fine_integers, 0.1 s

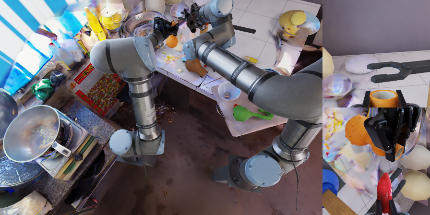R 694 71 345, 61 39 -69, 46 54 71, 13. L 746 183 272, 89 -40 -21, -41 -91 -3, 34. Camera -108 3 973, 38 19 -91, 21 -97 -11
69435,7081,34474,9871,23370,8904,1251,74568,18344,27201,22090,-5050,18018,3447

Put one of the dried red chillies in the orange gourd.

72853,11607,34600,4583,23005,9705,0,74581,18345,27192,22087,-5053,18021,36
